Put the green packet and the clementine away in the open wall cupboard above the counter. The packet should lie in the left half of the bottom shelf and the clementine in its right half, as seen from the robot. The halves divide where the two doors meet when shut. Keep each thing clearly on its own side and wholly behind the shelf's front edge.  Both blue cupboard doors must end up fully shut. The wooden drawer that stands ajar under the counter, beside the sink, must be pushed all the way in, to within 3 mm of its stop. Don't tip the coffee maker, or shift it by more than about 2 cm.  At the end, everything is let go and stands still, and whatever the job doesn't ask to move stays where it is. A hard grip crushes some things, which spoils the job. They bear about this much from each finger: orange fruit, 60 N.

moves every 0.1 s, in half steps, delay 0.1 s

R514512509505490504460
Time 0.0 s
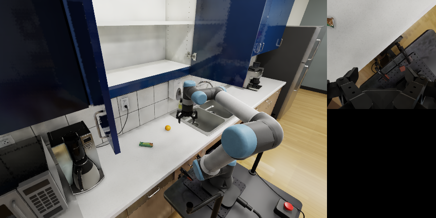C530 R540662476500600497600500499085

R528524518512482508460
R551544530520466517460
R562556536523458520460
R574568544528450524460
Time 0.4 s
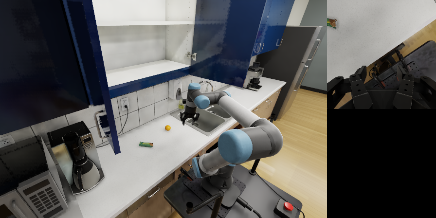C530 R546666480493600505599507514050

R576570544530448525460
R578572545530448525469
R576572544530448525483
R576572544530448525495
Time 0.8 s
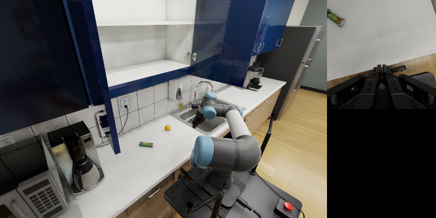C530 R560679488473595518587515547003

R576572544532446525500
R576572544530446525500
R575572542529448527500
R575572542529448527499
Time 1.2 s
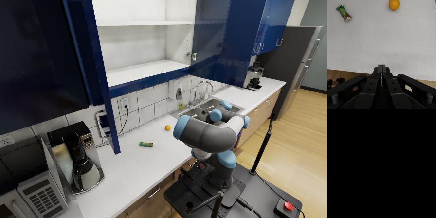C530 R574691497452585523563514576001

R573572539529448527499
R575572542529446527499
R575570542529446527499
R575570542529448527499
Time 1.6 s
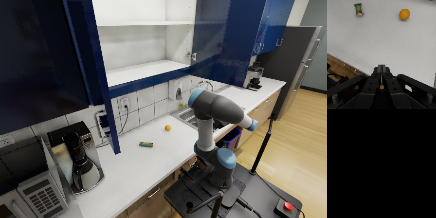C530 R589704505432571518532506595001

R575570542529448527499
R576570543529448527499
R575570542529448527499
R566584535527452526499
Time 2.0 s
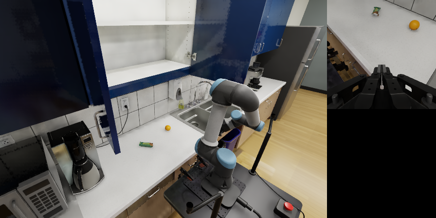C530 R603716513417556505499490599001

R559598530525456525499
R536612518518468523499
R520614511513478519499
R500616500505488516499
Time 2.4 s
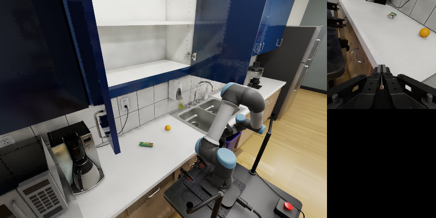C530 R613734519411544491477473594001

R496614499502492513499
R491614495500496513499
R491612495501496511499
R487608494501498511499
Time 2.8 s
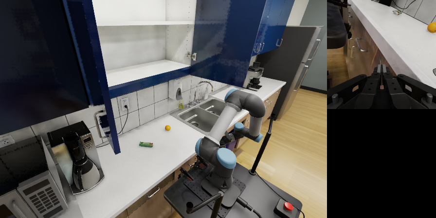C530 R613755519408537487475469592001

R485604495501498511499
R472584497499502508499
R462568500500504506499
R453546503499506502499
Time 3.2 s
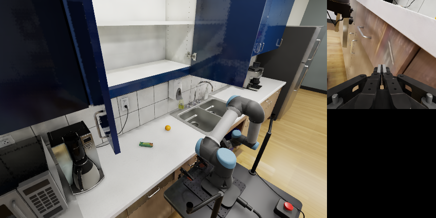C530 R609774519406532488477467592001

R451538502499506502499
R455522502
R463512504
R468506506
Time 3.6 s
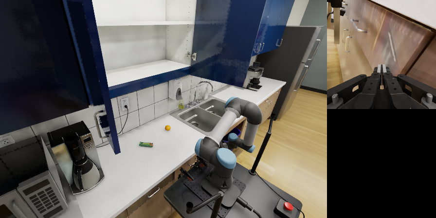C530 R603779520406532490479467592001

R471504505
R478504501
R486502497
R493500496
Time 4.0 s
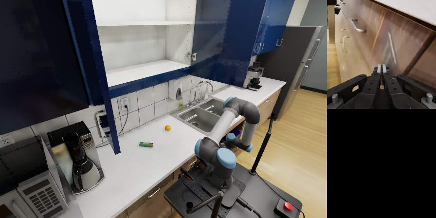C530 R599779522406532490479467592001

R493500496
R493500496
R495500496
hold
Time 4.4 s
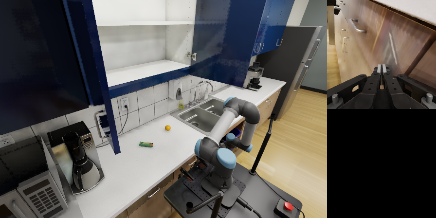C530 R599779521405531490480467592001

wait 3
R497500503
R493500508
R496500507
R497500503
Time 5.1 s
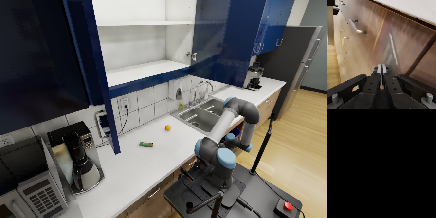C530 R598779522405531490480467592001

hold
hold
R522496497500496500499
R542490495500492500499
R573482489500484500499
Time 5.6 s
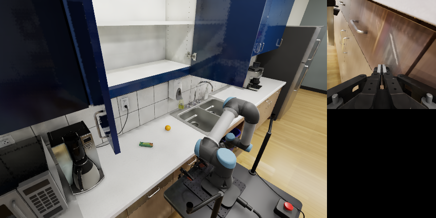C530 R599779521406531489478468592001

R592476484500480500499
R602472484500478500499
R597474486501480498499
R575480489503484499499
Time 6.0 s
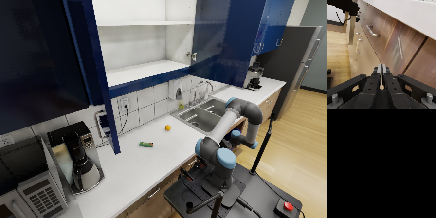C530 R615775519408530477467468589001

R558486492502488501499
R531492496502494501499
R515496499
R504498499
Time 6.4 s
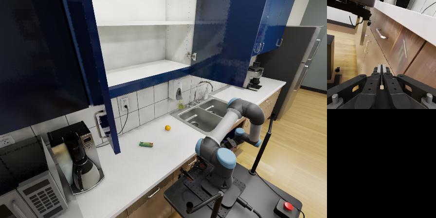C530 R624773517409530471461468586001

R504498501
R504498501
R504498501
R504498501
R504498501
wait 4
R502474501499500497540
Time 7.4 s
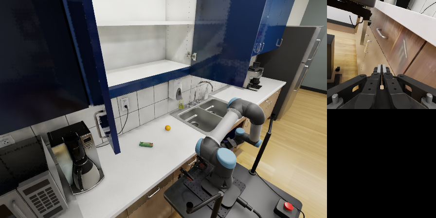C530 R624772517409531471461467586001

R504448499499498497540
R505406497498496493540
R506384496498496493540
R500362500497500491540
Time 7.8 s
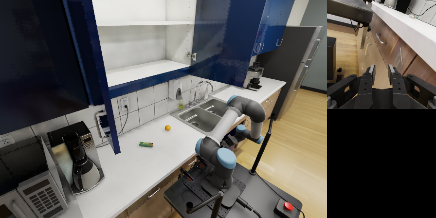C530 R625761517411533470459469586030

R493358502497504491540
R466362518493520483538
R445370532491534478527
R421390547487548475515
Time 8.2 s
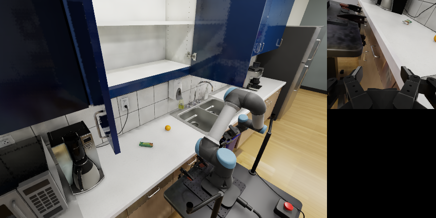C530 R623736519412540475463474589076

R411406552487554475500
R392430557487558477500
R381440559486558478500
R370462555485552480500
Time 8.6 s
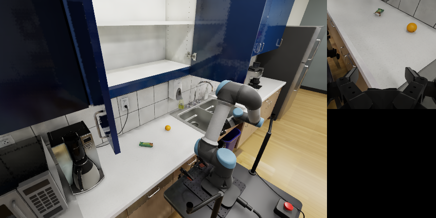C530 R606719529415553501492486599085

R364474553487550483500
R359494548487544487500
R356502547489542490500
R357512543488538492500
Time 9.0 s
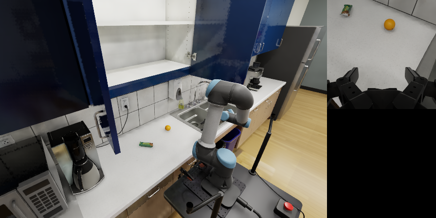C530 R582715539426563522522492597085

R355516542488538492500
R356520538487538494500
R356522538487538494500
R356522538487538494500
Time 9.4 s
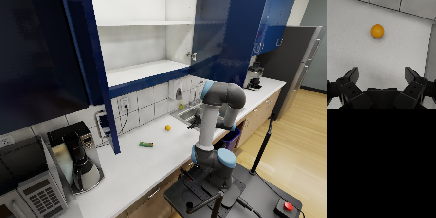C530 R556717548436569535545496589085

R356522538488536492500
R366522535490534492500
R375520532489532494500
R407516526493524496500
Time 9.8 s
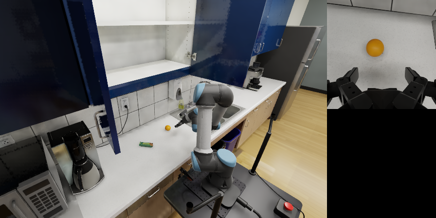C530 R531720555449574544564499577085

R428512518495518496500
R466510508496508499500
R483508501
R499506497
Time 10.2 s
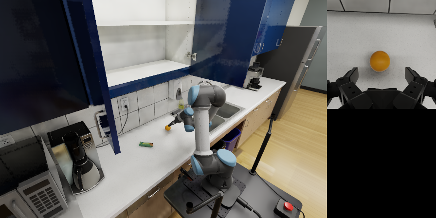C530 R520721558455576546572500570085

R498506499
R498506499
R498504499
hold
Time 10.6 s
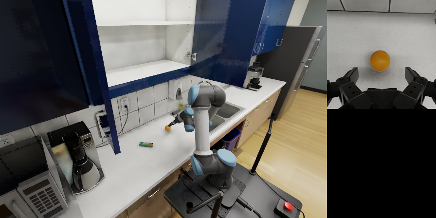C530 R520722558455577546572500570085

hold
R489520507
R480538516
R468560527
R461568533
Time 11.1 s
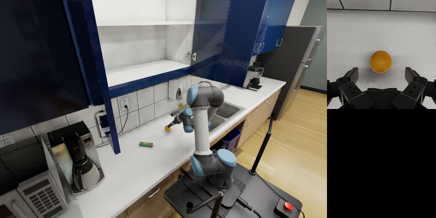C530 R518726560455577546572501570085

R464564532
R472552527
R481534519
R484526516
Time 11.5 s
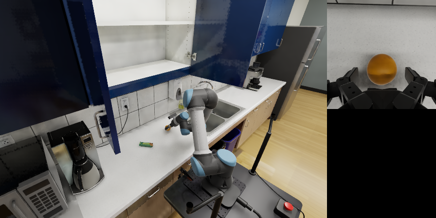C530 R512737565455577546572501570085

R490512509
R496506505
hold
hold
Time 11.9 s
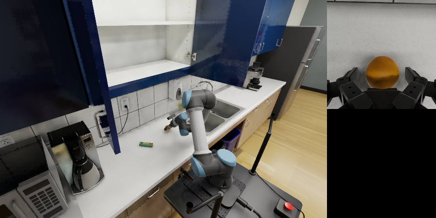C530 R510739567455577546572501570085

R502498501501500498460
R500500500500500500460
R500500500500500500460
R500498500500500500460
